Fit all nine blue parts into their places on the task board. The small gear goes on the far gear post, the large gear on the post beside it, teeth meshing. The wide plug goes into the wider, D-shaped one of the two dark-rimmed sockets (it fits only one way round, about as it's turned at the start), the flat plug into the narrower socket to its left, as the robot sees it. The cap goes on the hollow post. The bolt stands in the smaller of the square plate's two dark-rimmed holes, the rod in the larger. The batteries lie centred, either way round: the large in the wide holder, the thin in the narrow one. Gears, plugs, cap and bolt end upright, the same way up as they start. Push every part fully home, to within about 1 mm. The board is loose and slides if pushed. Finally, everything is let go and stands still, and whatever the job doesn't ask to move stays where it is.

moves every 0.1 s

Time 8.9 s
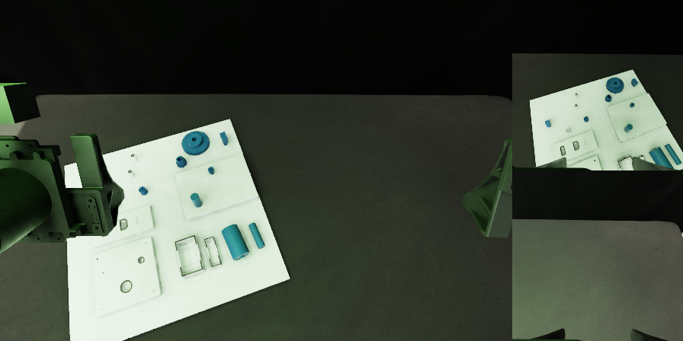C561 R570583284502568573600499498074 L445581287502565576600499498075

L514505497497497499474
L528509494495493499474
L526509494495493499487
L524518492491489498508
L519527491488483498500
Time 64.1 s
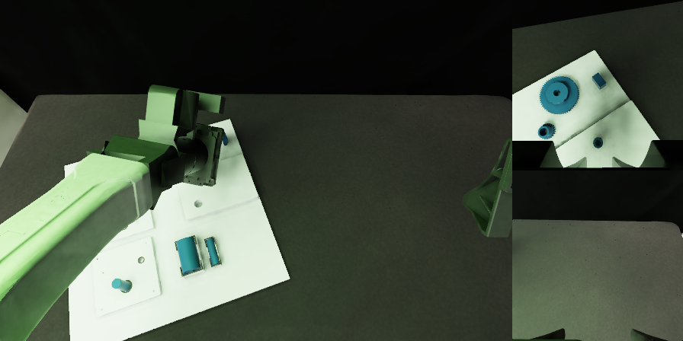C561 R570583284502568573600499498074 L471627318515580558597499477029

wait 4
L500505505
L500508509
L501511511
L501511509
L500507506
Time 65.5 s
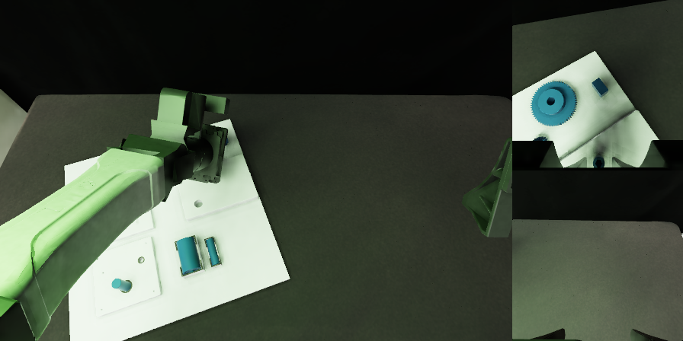C561 R570583284502568573600499498074 L472633322514580558597499477027

L499504502501500500494
L499503501
L498504500
L498504498
L498505498
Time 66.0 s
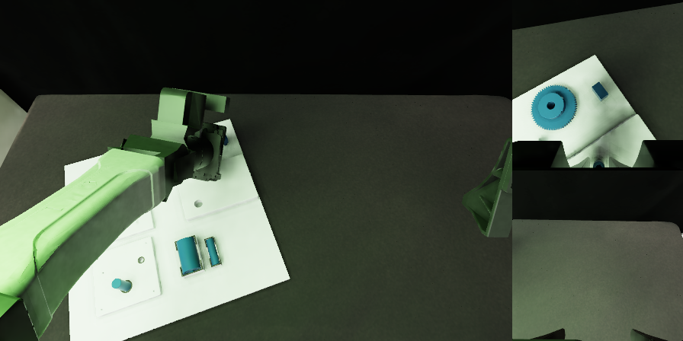C561 R570583284502568573600499498074 L472633323515579559597499477022

L499504497
L499504497
L499504497
L499504497
L499504497
L499503497
L500502499
L500500499
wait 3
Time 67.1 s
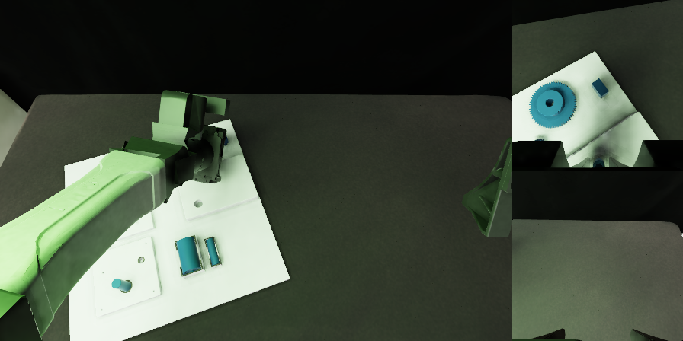C561 R570583284502568573600499498074 L472634322515580558597499477022

L500499500500500500479
L500499500500500500479
L500499500500500500491
L500499500500500500492
L500500500500500500492
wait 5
L500487500
L500474499
L496456493497499500492
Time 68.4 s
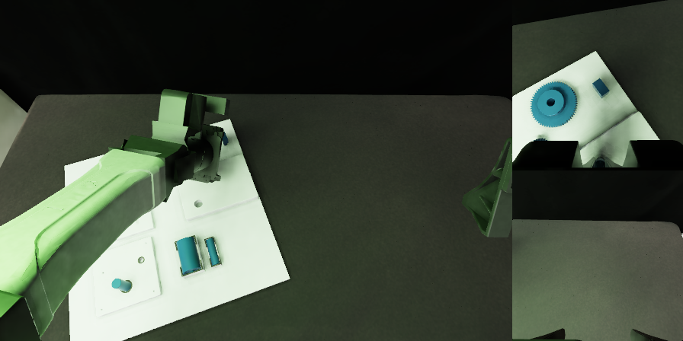C561 R570583284502568573600499498074 L472633322514581557597500477010

L492440487495497500492
L485442475493495500492
L478450464491493500492
L474464459489491500492
L472481457488491501492
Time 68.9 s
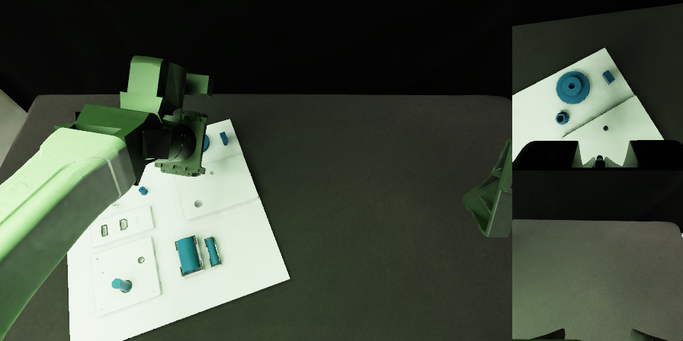C561 R570583284502568573600499498074 L467618315510586551598499482010

L472492456488491501492
L474496456490492501492
L474501455490492500492
L474503458492493500492
L476503462493493500492
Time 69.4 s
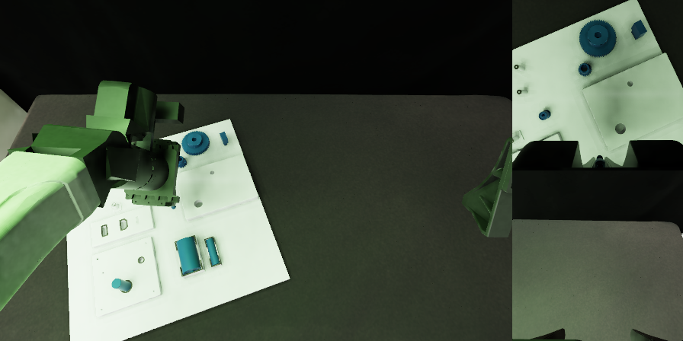C561 R570583284502568573600499498074 L456621299504593538600499491010

L477505464493493500492
L479505466494493500492
L480506468495494500492
L486501477497495500492
L488499483499497500492
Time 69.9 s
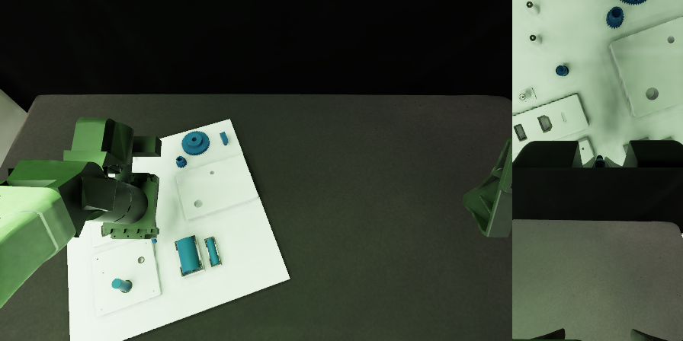C561 R570583284502568573600499498074 L448627286501596527600499499010

L490498487
L490499487
L490498491503499500492
L492496497504499500492
L494495500505500500492
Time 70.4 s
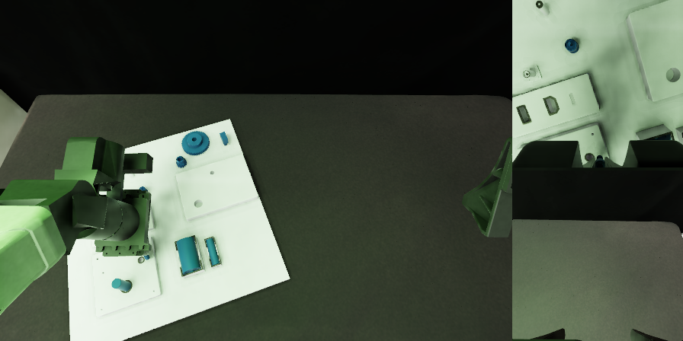C561 R570583284502568573600499498074 L445631280500597523600500502009

L494494500506500500492
L494494499505501500492
L494494500505501499492
L495495501505501499492
L496495501504501500492
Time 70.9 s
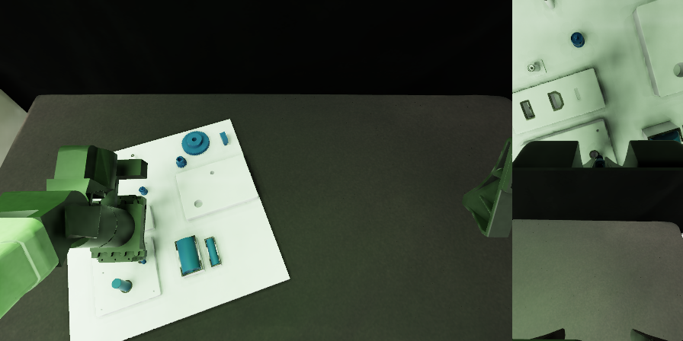C561 R570583284502568573600499498074 L443631278500597525600499502009

L497494502504501500492
L497495502
L497495502
L497495502
L497494502
L498495502
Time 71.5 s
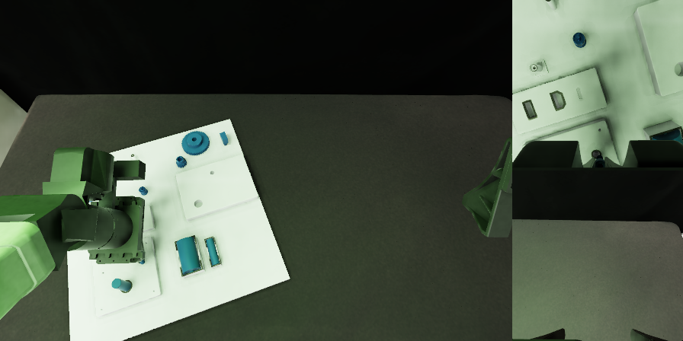C561 R570583284502568573600499498074 L443631278500597526600499502009

L500495502
L501496502
L501497501
L501499501
hold
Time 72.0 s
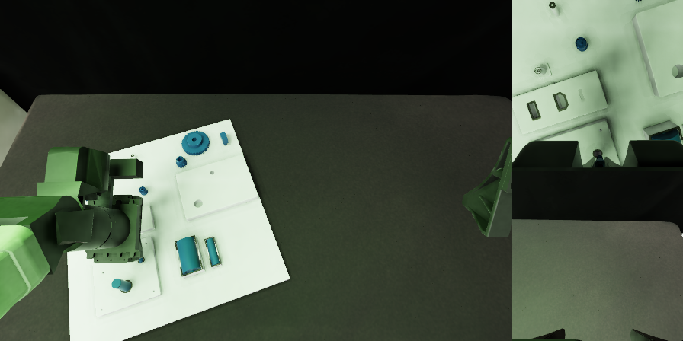C561 R570583284502568573600499498074 L442630279500596528600499501009

hold
L499503499
L497505499
L497506499
L497505499
L498505500
L499504500
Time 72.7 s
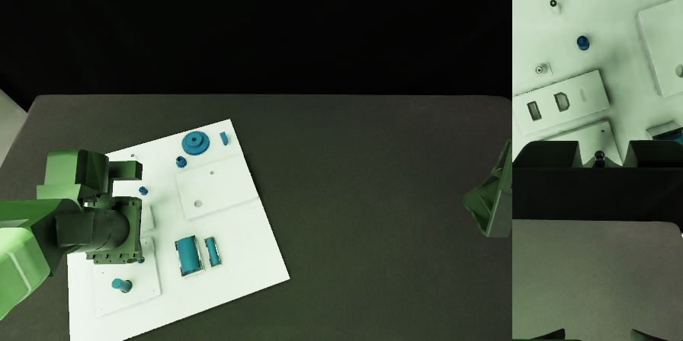C561 R570583284502568573600499498074 L442631279500596529600499501009

L499504499
L499503499
L499503499
L499503499
L499503499
L499503499
L500503499
L500502499
L500502499
L500502499
L500502499
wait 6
L501502500
L501502501
L500502501
L500503502
L500503503
L500503504
L500504504
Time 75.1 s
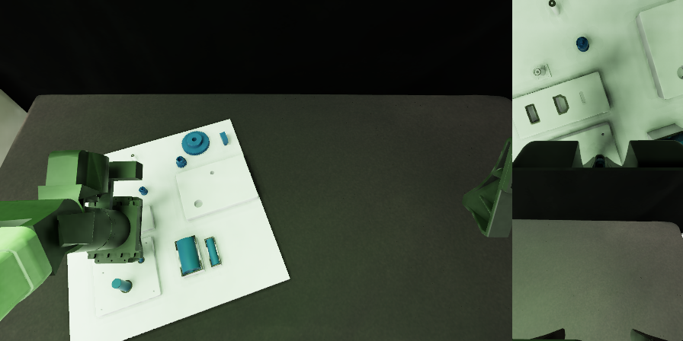C561 R570583284502568573600499498074 L442632279501596529600499501009

L499502503
L499500502501499501492
L499500502503499501492
L499501501510499501492
L499501500516499501492
L499501499521499502492
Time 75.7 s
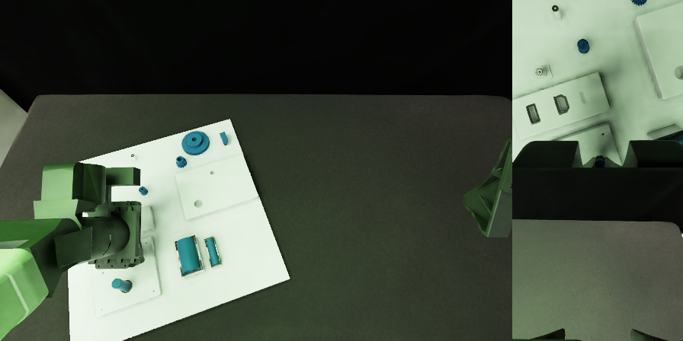C561 R570583284502568573600499498074 L442633279501592538600499501009

L499501498522499502492
L499502498521499501492
L499502498519499501492
L499499500513499501492
L499500500507499501492
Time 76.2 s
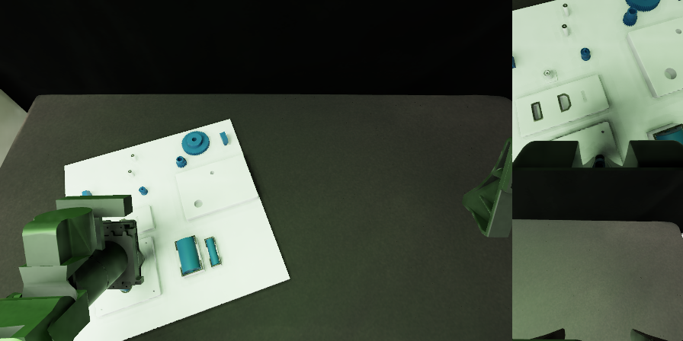C561 R570583284502568573600499498074 L442634278500581559600499501009

hold
hold
hold
hold
hold
L499499499500499500517
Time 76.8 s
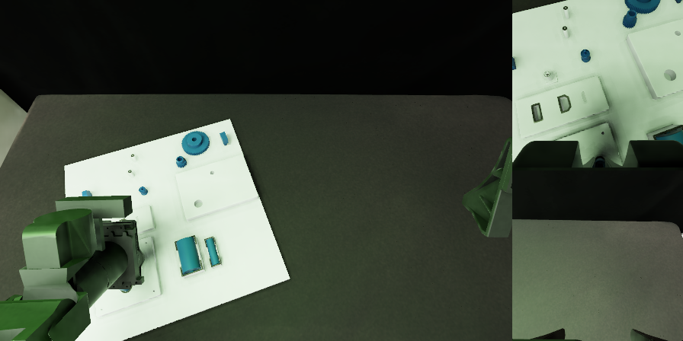C561 R570583284502568573600499498074 L442634278500580560600499501010

L499499498500499500517
L499489498500499500516
L499477500
L507467514502496500500
L514459531505492501500
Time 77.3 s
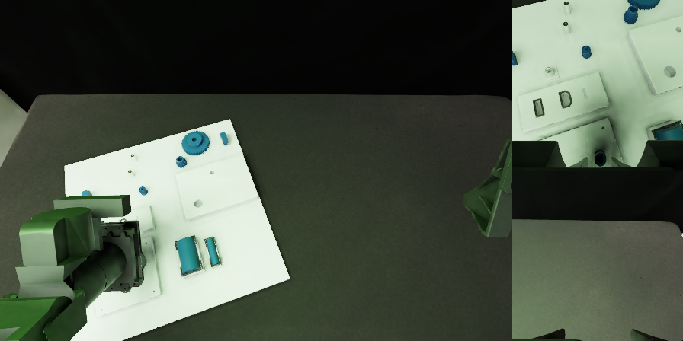C561 R570583284502568573600499498074 L442631278499581559600499502025

L520462543507489501500
L523475543505488500500
L519487535502487500500
L517491534501486501500
L518489537502487501500
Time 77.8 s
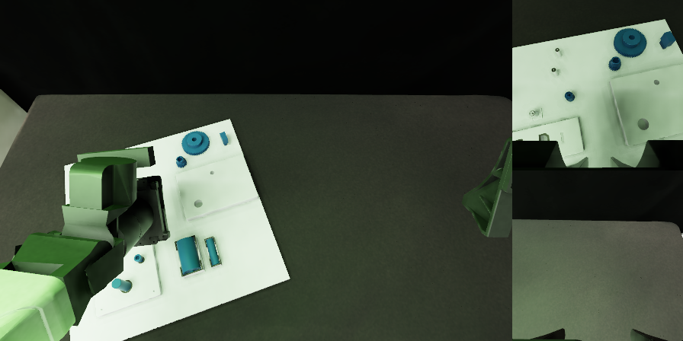C561 R570583284502568573600499498074 L452625294493578562599500511025

L519486540504488500500
L519487541504488500500
L519488540504488500500
L520490538503489501500
L521492537503489501500
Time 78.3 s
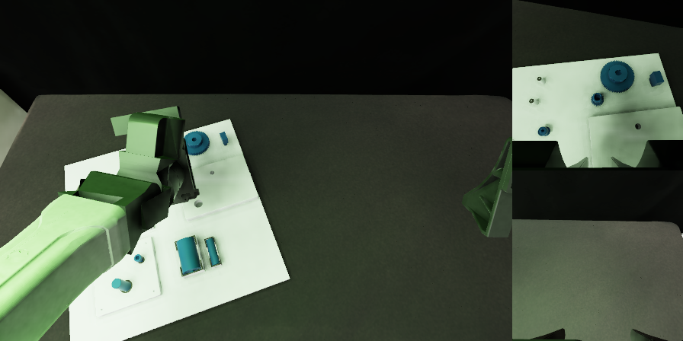C561 R570583284502568573600499498074 L460624311486576564598500522025

L521493537503489501500
L520494536503490500500
L520495536503489500515
L520496535503489501515
L520496533502490501506
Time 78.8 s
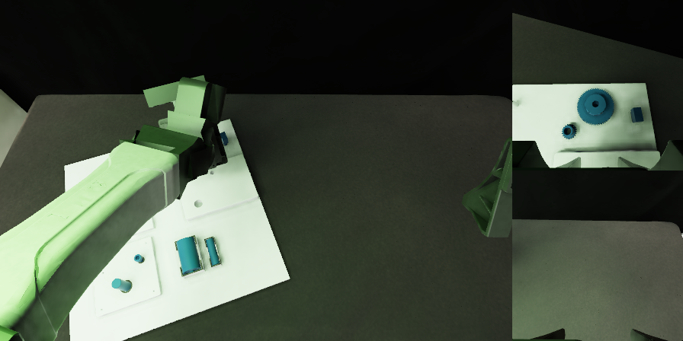C561 R570583284502568573600499498074 L469625327479573565595500531041

L515496522501492501500
L511497516500494501500
L509497513500495501500
L509497514500496501500
L511498513
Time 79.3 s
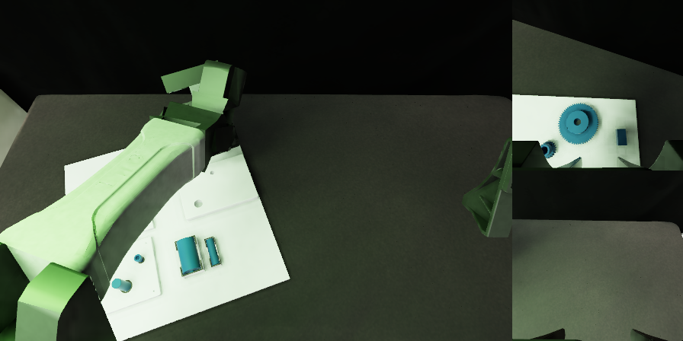C561 R570583284502568573600499498074 L473627335475573564593500536040

L510498509
L510497507
L509497506
L509496507
L509496508
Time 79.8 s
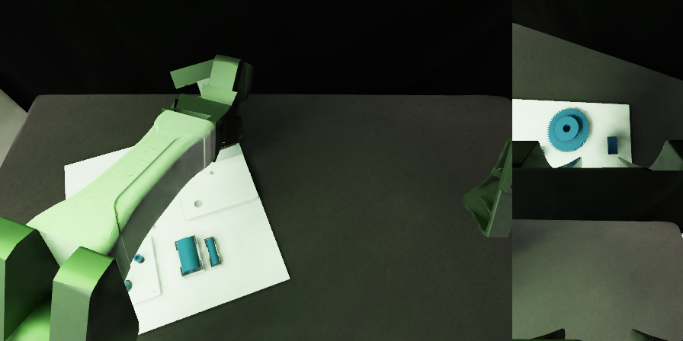C561 R570583284502568573600499498074 L475628338475573563593500537040

L508496507
L507496504
L506495501
L505495500
L505494500
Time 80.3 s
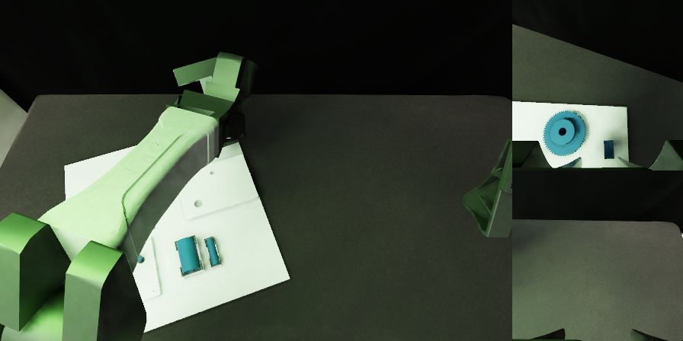C561 R570583284502568573600499498074 L476628339475573563593501537040

L505494500
L505494500
L505494501
L503496501
hold
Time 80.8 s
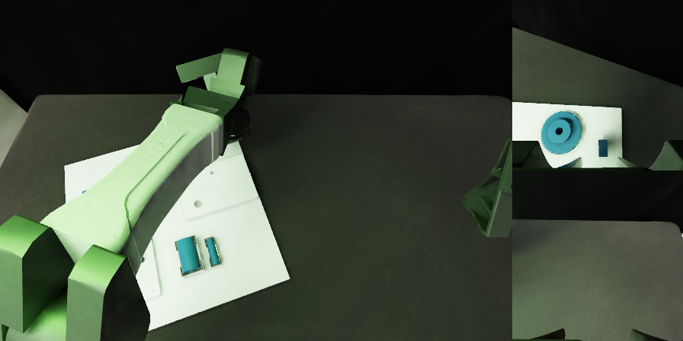C561 R570583284502568573600499498074 L478626340474572564593500537040

L498502499
L498502499
L499502500
hold
hold
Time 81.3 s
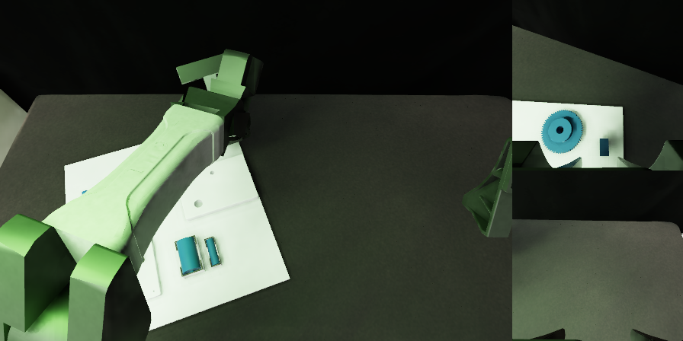C561 R570583284502568573600499498074 L477627339474573563593501538040

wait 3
L498500504
L497500507501499500500
L498500509
L497501509
L496501509
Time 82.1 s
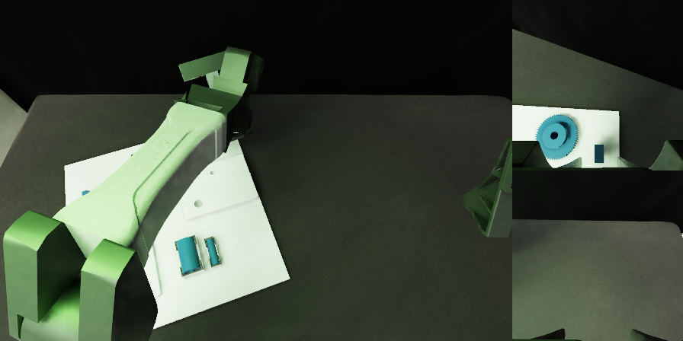C561 R570583284502568573600499498074 L478627342474572564593500538040

L495501509
L494504506
L495507503
L495510500
L496513500
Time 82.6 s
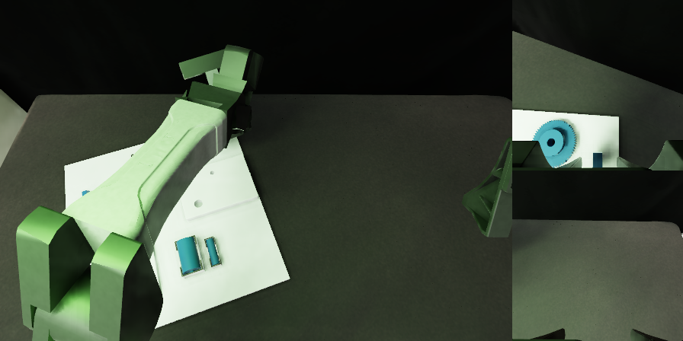C561 R570583284502568573600499498074 L478628344474572564592500538040

L497512500
L497514500
L497515501
L497515501
L497515501
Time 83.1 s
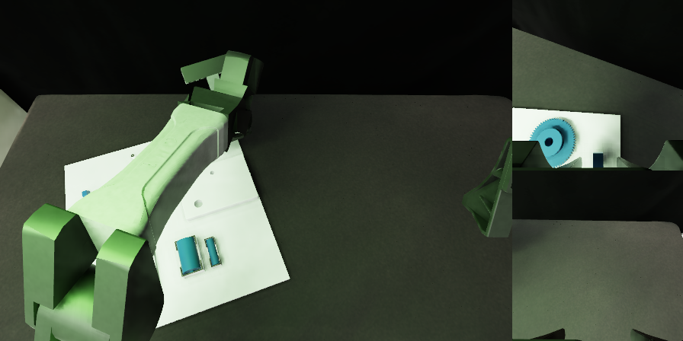C561 R570583284502568573600499498074 L478631344473573564592500538040

L497515501
L497512501
L497509501
L497507501
L497506501
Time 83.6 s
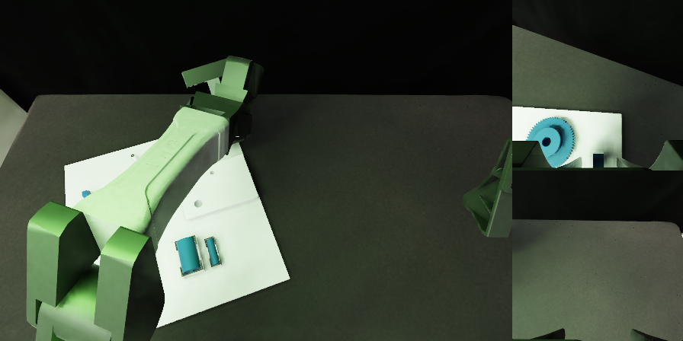C561 R570583284502568573600499498074 L478633344473572564592500538040

L497506501
L497506501
L497505500
L498503501
hold
